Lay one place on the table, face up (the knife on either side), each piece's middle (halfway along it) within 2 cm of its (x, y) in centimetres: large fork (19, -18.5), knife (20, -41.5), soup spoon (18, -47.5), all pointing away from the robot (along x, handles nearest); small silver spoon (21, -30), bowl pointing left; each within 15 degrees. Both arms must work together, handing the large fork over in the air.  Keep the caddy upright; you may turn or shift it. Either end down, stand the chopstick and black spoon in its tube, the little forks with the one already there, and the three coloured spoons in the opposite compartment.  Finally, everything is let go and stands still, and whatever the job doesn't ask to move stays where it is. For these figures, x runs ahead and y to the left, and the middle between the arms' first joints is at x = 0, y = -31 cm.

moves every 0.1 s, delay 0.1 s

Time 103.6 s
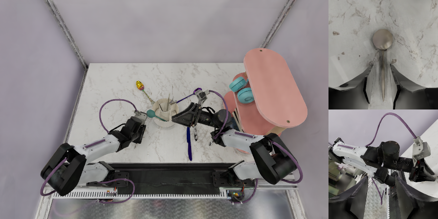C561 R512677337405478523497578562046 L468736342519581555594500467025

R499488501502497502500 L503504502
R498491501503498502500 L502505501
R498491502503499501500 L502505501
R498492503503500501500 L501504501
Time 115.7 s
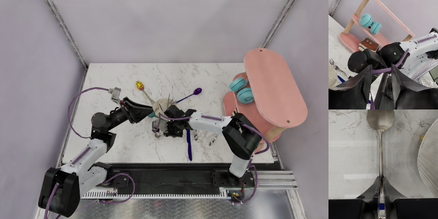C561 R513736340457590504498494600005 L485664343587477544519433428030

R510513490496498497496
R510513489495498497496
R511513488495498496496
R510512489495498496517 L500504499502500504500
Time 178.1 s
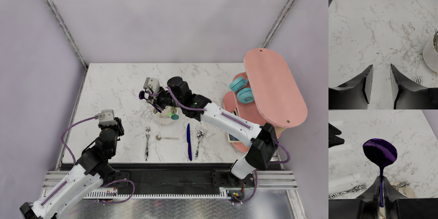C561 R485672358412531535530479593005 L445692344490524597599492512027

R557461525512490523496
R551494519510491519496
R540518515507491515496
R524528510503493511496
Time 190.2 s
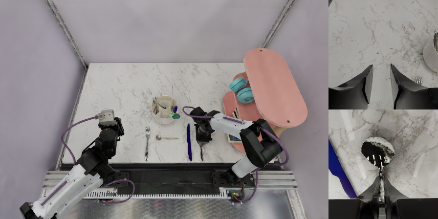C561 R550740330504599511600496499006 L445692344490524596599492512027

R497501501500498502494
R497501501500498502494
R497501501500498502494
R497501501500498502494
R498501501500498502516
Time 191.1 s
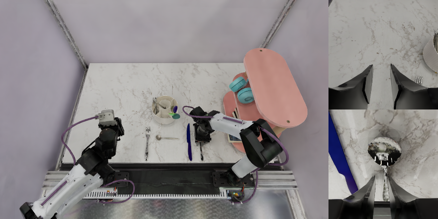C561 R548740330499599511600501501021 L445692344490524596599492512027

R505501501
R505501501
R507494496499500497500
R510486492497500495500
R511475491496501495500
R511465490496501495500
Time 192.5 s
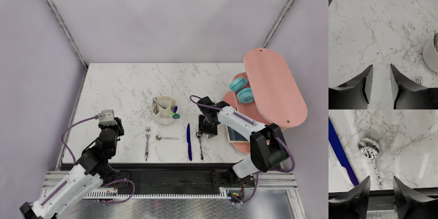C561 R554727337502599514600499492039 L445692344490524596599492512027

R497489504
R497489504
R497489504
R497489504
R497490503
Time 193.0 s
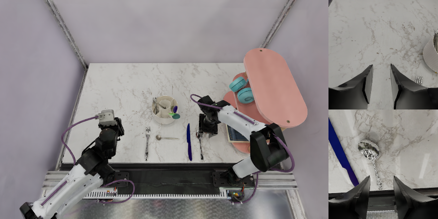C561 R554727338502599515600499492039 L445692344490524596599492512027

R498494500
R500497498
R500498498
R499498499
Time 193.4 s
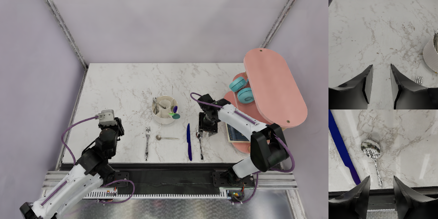C561 R554725338502599515600499492039 L445692344490524596599492512027

R498499500
R498499501
R498499501
R498499501
R498499501
R498499501
R498499501
R498499501
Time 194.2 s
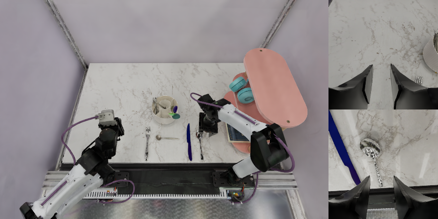C561 R554725338502599514600499491039 L445692344490524596599492512027

R499499501
R499499501
hold
hold
hold
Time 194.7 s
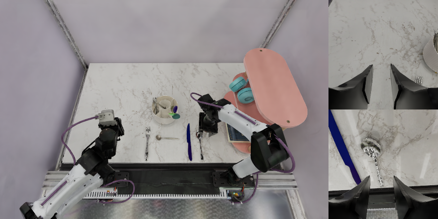C561 R554724338502599514600499491039 L445692344490524596599492512027

hold
hold
hold
hold
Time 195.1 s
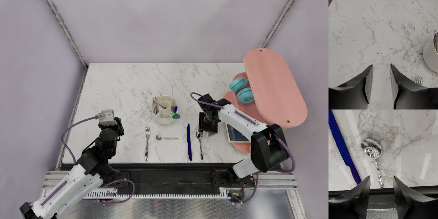C561 R554724338502599515600500491039 L445692344490524596599492512027

hold
hold
hold
hold
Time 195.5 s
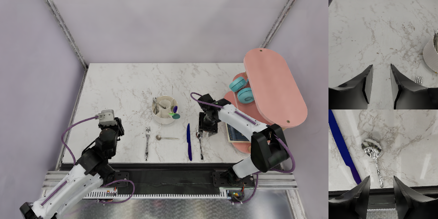C561 R554724338501599515600500491039 L445692344490524596599492512027

done
